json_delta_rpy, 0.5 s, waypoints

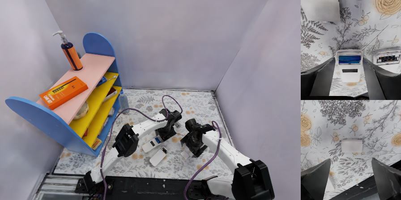R 199 -227 65, 10 -12 -99, -76 -65 1, 74. L 284 -59 36, 3 -4 -100, -82 -57 0, 51. Camera -75 8 859, 64 1 -77, 4 -100 1

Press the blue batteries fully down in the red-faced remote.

{"right": {"position": {"x": 0.1, "y": -0.3, "z": 0.1}, "rotation": {"roll": -0.1, "pitch": 0.0, "yaw": 0.0}, "grip": 0.89}, "left": {"position": {"x": -0.6, "y": -1.4, "z": 7.5}, "rotation": {"roll": 1.9, "pitch": 0.8, "yaw": 0.0}, "grip": 0.59}}
